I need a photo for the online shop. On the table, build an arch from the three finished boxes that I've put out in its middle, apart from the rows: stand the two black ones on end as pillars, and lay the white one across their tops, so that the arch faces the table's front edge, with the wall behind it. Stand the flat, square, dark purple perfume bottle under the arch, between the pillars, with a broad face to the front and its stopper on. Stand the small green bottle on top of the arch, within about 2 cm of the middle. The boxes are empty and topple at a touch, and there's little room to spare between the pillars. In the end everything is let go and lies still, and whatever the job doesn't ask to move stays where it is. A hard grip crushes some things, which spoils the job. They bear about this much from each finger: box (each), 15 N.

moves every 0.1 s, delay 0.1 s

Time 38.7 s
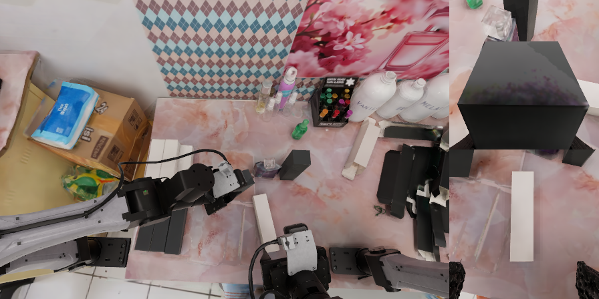C569 R533637243490585551598500518083 L509646282573564524533498405039

L515435523516531460500
L510448521514528465500
L506466517513523473500
L503474514512518479500
L504488512512513483500
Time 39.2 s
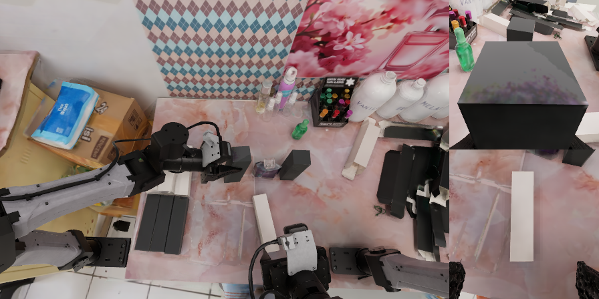C569 R533637243490585551598500518083 L510638294594535505507495400039

L505501513512509486500
L507511510512506489500
L509515507511504490500
L510503505512503490500
L510492505512502489500
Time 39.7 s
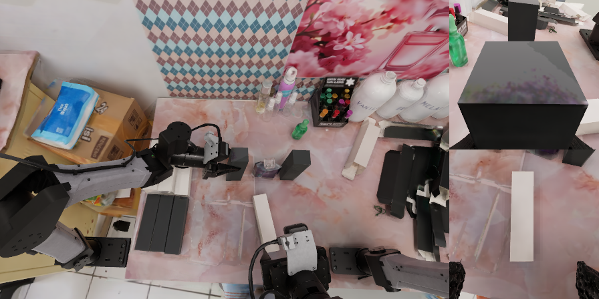C569 R533637243490585551598500518083 L511651297595531497499494400039

L508481504512501489500
L506480504511501491500
L504480503510501492500
L504480504509501493500
L504481504509501493500
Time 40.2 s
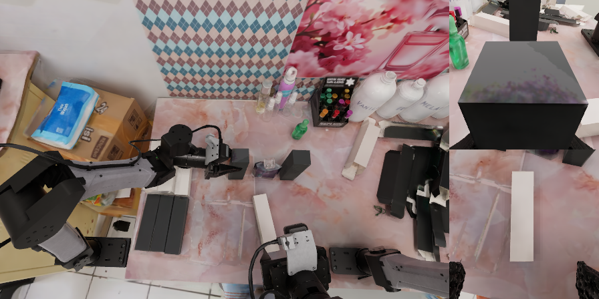C569 R533637243490585551598500518083 L512652298596528498499497400039

L504481503509501493500
L504482503508501494500
L503485502506500495500
L502489502504500496500
L502491501502500497500
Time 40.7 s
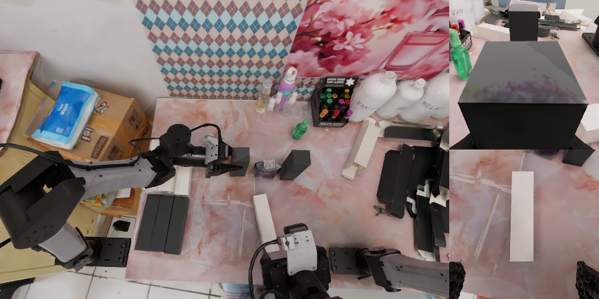C569 R533637243490585551598500518083 L512649299597524499498504400039

L501494501
L501497500
L500498501
L500498500
L500498500
hold
L500498501
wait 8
L502501500
L504504500499500501500
L504504500
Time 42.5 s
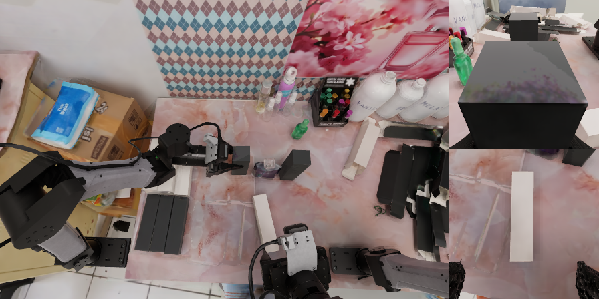C569 R533637243490585551598500518083 L513647299598522499498506400039

L505508500
L505513498498500503500
L505515498497500503500
L505517498497499504500
L505521499496499505500
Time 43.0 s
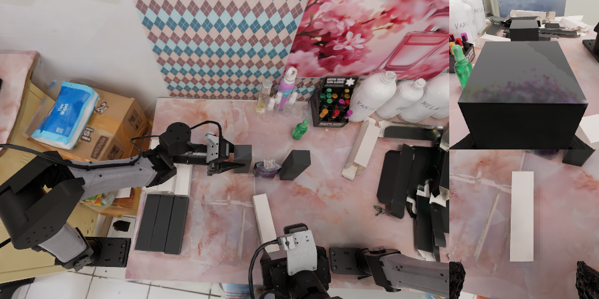C569 R533637243490585551598500518083 L514645299598520499497507400039

L505523499496499505500
L505525500496499505500
L504525500496498505500
L503523500496498505500
L502520500496498505500
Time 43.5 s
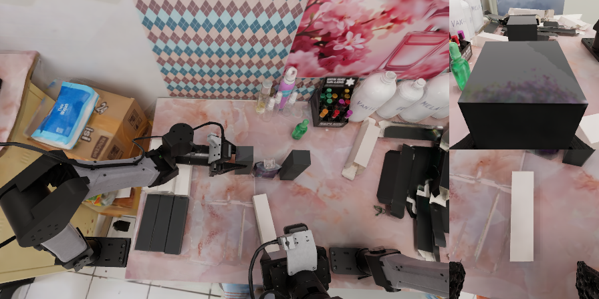C569 R533637243490585551598500518083 L515647298598521498496506400039

L502518501497498504500
L502518501497498504500
L502518501497498504500
L501516501497498504500
L500511502498498503500
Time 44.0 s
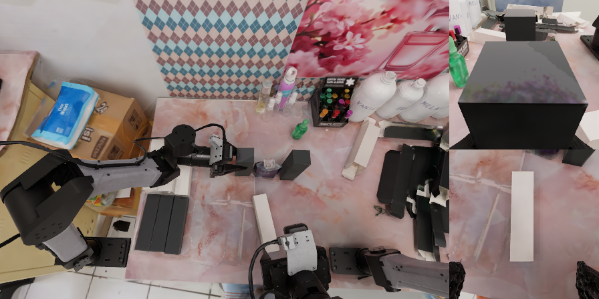C569 R533637243490585551598500518083 L515650298597523497496504400039

L500506502
L500504501
L500503500
hold
hold
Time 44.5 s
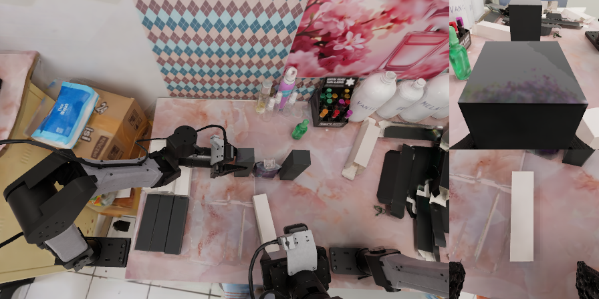C569 R533637243490585551598500518083 L515652299597525499498503400039

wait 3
L500501500
L500502500
L500502500
hold
hold
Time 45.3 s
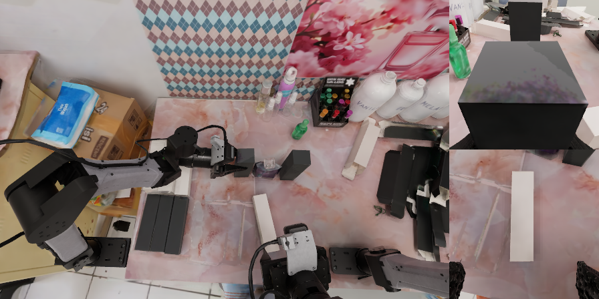C569 R533637243490585551598500518083 L515653299597525499498503400039

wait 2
R500494500 L499501500500500500540
R500489500 L499501500500500500540
R499490502 L495495500500500500526
R499491505 L490488500501500500505
R499507509 L477474500
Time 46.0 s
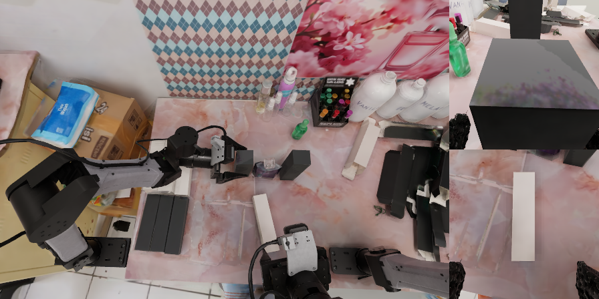C569 R532636243490585551598501518083 L515653299597526499498502400083

R498522514 L465460499
R497543518 L452444499
R493557519 L446438497502503499500
R487555517500498504500 L449456492501504500500
R482548515500497506500 L454477488499505502500
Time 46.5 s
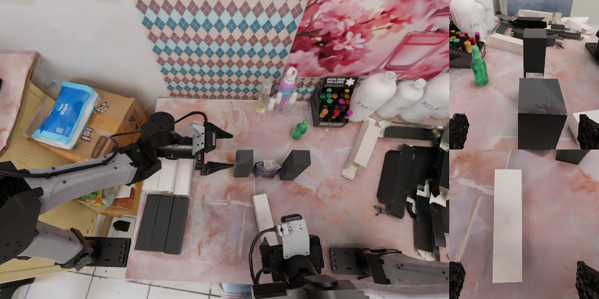C569 R536651249496585552599495516083 L503635302597523503502505400083

R479533511500497507500 L462509485497505504500
R481523508500498506500 L468528486497505504500
R484514505500498504500 L471539487498505503500
R489510502 L472540489500505501500
R493508502 L476528492503505499500
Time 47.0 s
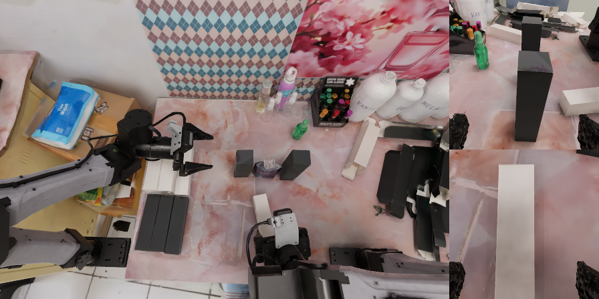C569 R532661253489585552598502518083 L491640301596527501501500400083

R495508501 L479516493504504498500
R497508501 L486502493506504496500
R498508502 L491496493506504496500
R499506502 L494495493505504497500
R500503501 L495495493504504497500
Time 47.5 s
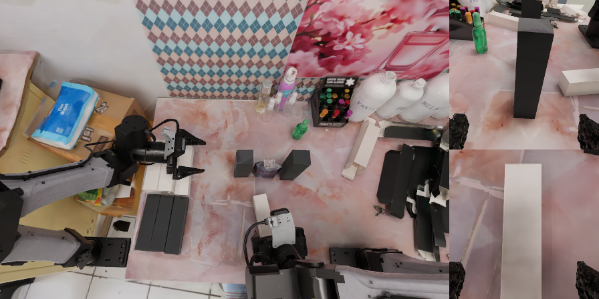C569 R531662253489585552598502518083 L486646301596528500501499400083

L495496494504504497500
L495496494504503498500
L495497495503503498500
L497497495502502499500
L498495497
